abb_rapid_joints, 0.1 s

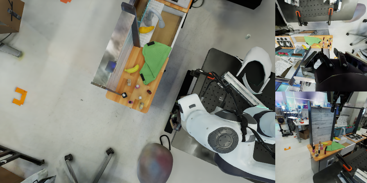R joints -6 -20 26 -152 -3 144 22, 428 120 446, 22 -11 -97, 0 99 -12, 46. Camera 584 162 1259, 2 -5 -100, -91 -42 0
MoveAbsJ [-6.3,-20.2,26.4,-152.4,-3.1,144.4,21.5], vmax, fine, tool0;
g_MoveTo 46.3;

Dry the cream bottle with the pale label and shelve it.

MoveAbsJ [-13.3,-0.4,26.1,-145.9,-16.3,157.9,21.4], vmax, fine, tool0;
g_MoveTo 46.0;
